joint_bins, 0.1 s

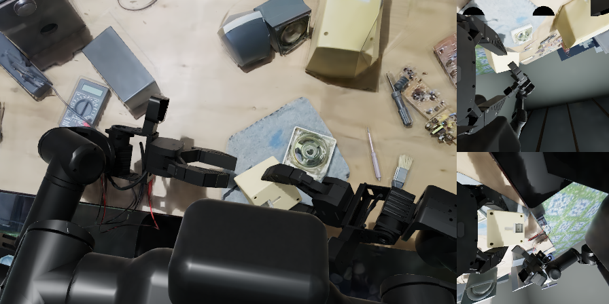R joints 28 -71 17 -136 32 -18 30, 202 -57 100, 12 77 -63, 51 50 70, 91. L joints 16 27 0 -122 61 71 -54, 214 10 177, -10 -99 5, -41 8 91, 107. Camera 97 16 1103, 17 2 -99, 14 -99 0

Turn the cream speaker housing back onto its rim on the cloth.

117 136 135 127 118 137 150 153 128 132 126 130 130 123 127 254
